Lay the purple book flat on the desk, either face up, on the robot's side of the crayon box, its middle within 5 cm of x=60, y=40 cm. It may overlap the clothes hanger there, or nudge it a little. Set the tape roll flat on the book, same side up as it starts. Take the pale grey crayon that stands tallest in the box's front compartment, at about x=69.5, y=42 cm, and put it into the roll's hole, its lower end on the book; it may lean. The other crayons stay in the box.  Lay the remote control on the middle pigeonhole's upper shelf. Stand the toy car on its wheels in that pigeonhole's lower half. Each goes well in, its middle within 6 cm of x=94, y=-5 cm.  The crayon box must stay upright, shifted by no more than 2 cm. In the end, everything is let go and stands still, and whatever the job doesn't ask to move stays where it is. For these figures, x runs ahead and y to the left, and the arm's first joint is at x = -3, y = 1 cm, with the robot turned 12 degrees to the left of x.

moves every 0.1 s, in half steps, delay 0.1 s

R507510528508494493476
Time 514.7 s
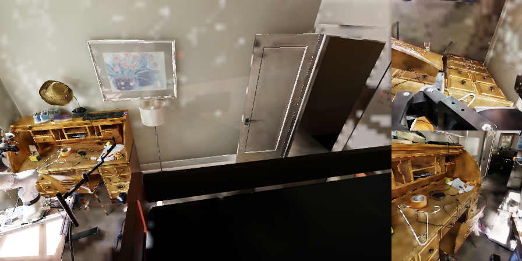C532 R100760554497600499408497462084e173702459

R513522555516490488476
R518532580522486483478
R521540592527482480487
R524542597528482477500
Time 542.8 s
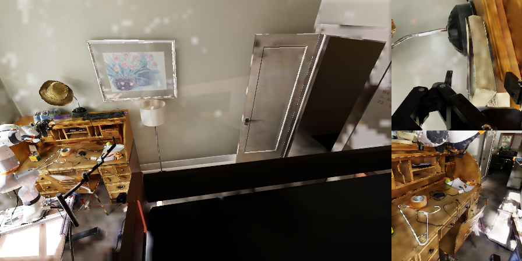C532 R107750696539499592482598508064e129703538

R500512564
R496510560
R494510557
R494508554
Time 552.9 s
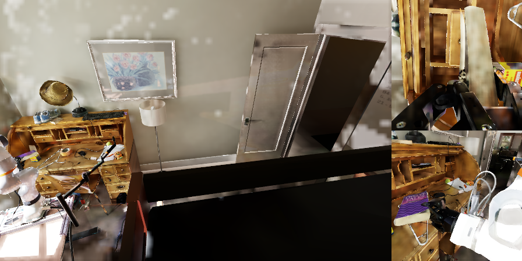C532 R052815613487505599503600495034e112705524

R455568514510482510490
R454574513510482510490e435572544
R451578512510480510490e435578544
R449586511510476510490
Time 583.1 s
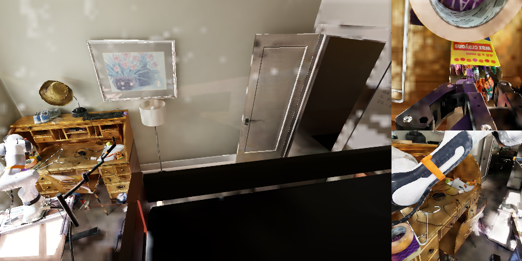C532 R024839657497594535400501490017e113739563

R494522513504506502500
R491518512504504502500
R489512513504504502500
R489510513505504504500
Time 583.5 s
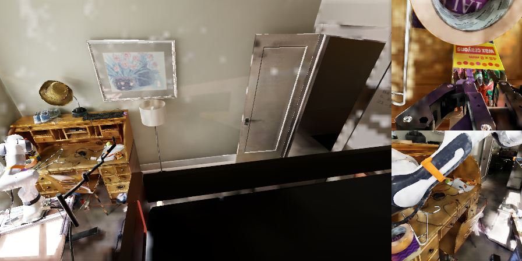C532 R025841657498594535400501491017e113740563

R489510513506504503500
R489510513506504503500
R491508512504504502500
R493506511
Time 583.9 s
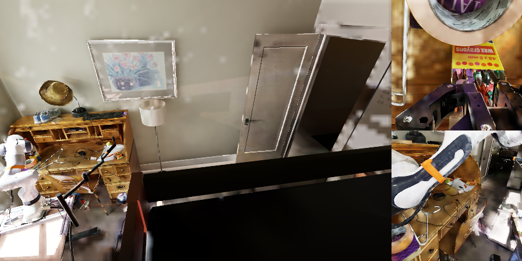C532 R024842658497593536400500492017e112740563

R494502510
R496500509
R499498505
hold
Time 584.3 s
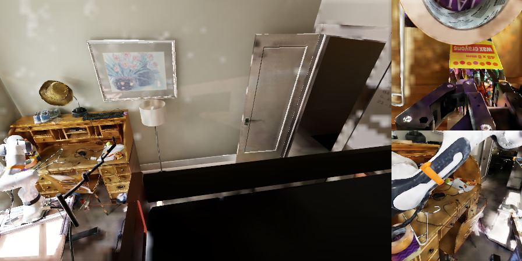C532 R024842659497593537400500493017e112741563

hold
hold
hold
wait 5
R502498496500500500483
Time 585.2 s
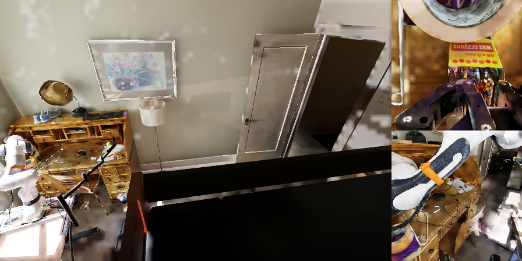C532 R023842659497593537400500493017e112742563

R502498496500500500483
R502498496500500500485
R502498496500500500494
R505490493
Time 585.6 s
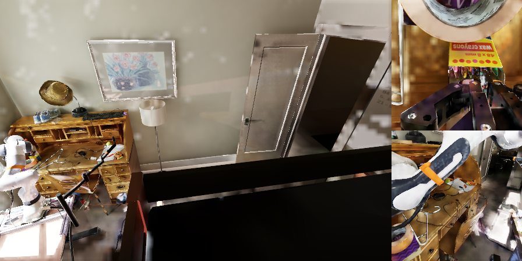C532 R023842659497593537400500493005e112742563

R507480492
R507480492
R506482490
R507488489
R507492489
R507494489
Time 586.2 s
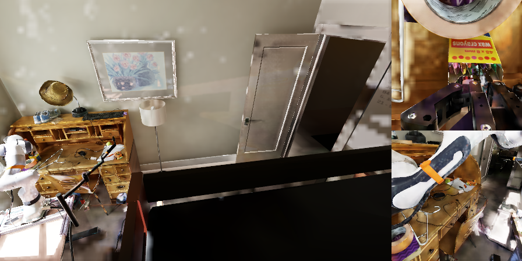C532 R023841659497593538400499493005e112741563

R508492491
R507492492
R506494494
R504496495
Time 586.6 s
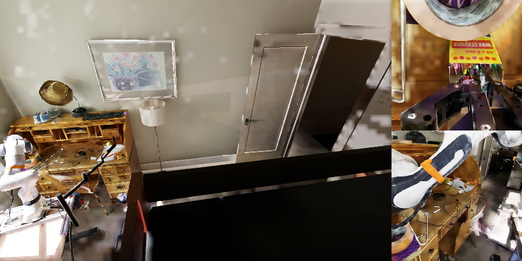C532 R024840658497593537400500493005e112740563

hold
hold
hold
R496502500
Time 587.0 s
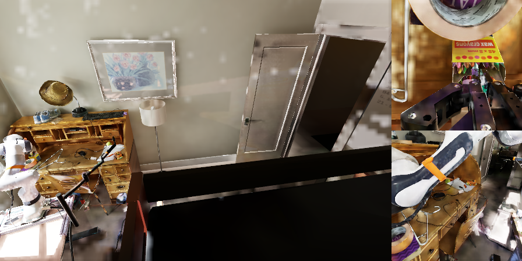C532 R025839658497593537400500493005e113738562

R496502500
R496502500
R496502500
R496502500
R497502502
R498504501
R498504501
R498504501
R498502501
R499502503
R499504503
R499504503
R498482501
R500458500
R500432500
R503412498
R508398498
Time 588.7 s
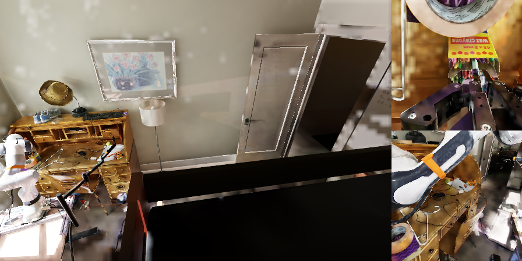C532 R023834658495592538400497493005e114736562

R515392494499500494496
R516390491498498492496
R517392490496498493496
R523408475500498493496
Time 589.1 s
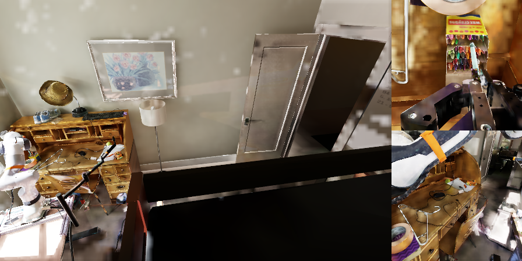C532 R022819659495592539400497494005e115730559

R525426463505498493496
R533458433512498493496
R539482411520498495496
R538492422520500495496
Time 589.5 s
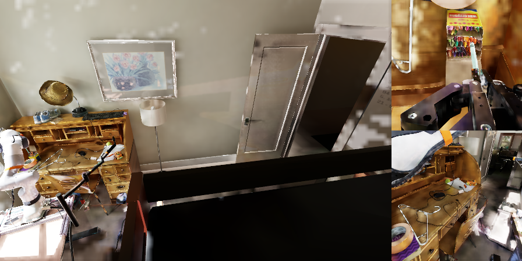C532 R022811653494590543400497492005e117723555

R547498417523502496496
R551494417528504496496
R548488435524504498496
R549492428525504499496
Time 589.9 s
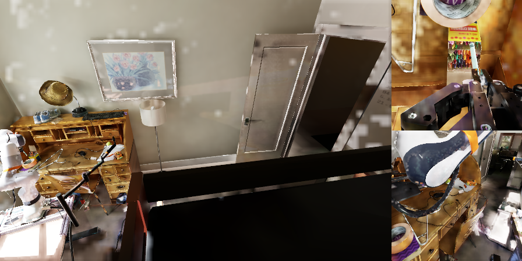C532 R024815641494585553400499491005e119715547

R546492427528504500496
R543504431528502500496
R539516436523502500496
R534528455516502500496
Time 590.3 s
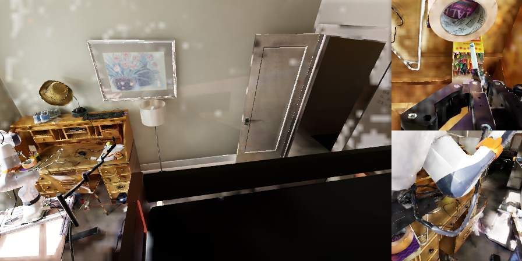C532 R028818630494578562400500491005e119710541

R526538473512504500496
R520542491509502499496e477506488
R513542502507502500496
R505534509505502501496
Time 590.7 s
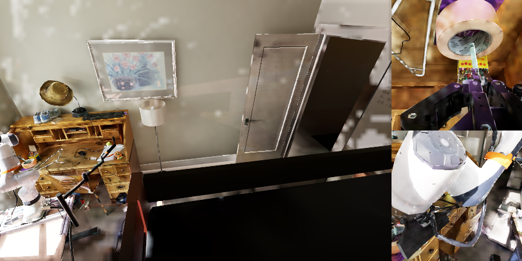C532 R032827625495576565400500492005e117709539

R498530513
R495524515
R494520517507500500496
R492512518507500500496
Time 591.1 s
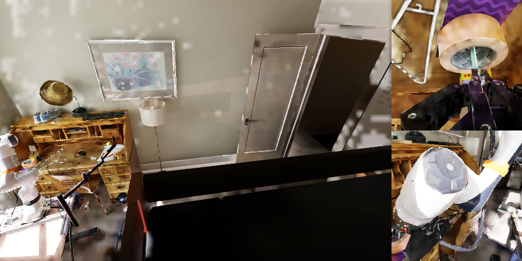C532 R033833624495576564400500493005e115711539

R490508519507500500496
R488506523
R488506523505500501496
R486506524505498501496
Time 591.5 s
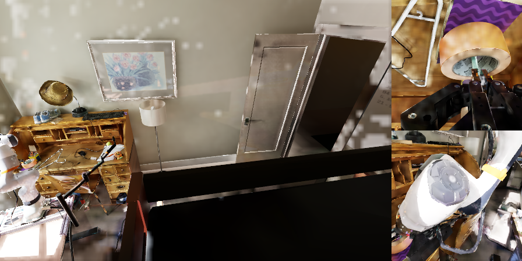C532 R033836623496576565400500493005e114712540

R486504524505498501496
R484498525507500500496
R484494525507500500496
R486494524507500500496
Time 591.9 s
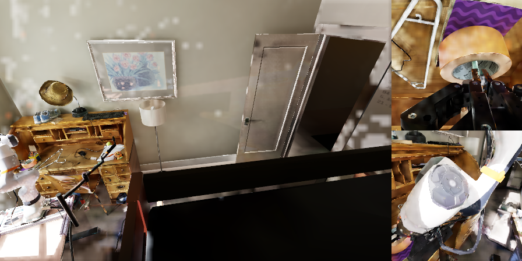C532 R033837623495576564400500492004e113713541

R489494525507500500496
R489494525507500500526
R489494525507500500526
R489494520504500500524
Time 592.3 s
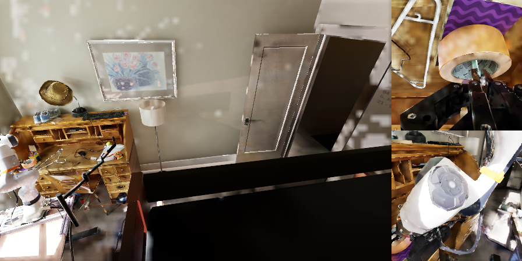C532 R033837624495575566400500492014e112714541

R492494514503500501516
R495496507502500499507
R499496503
hold
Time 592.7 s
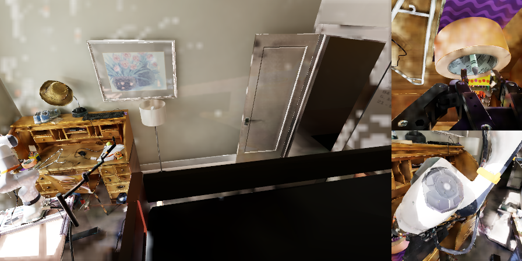C532 R031837626495574567400499492030e111714541

hold
R503498498
R503498498
R503498498
R503498498
R503498498
R503498498
R503498498
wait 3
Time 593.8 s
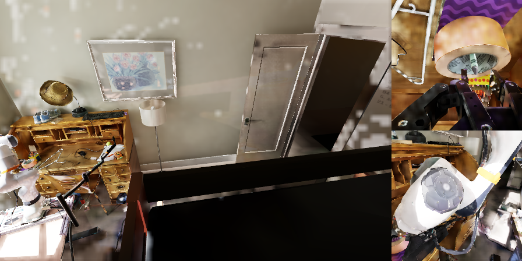C532 R031837627495574567400500492030e111715541

hold
hold
hold
hold
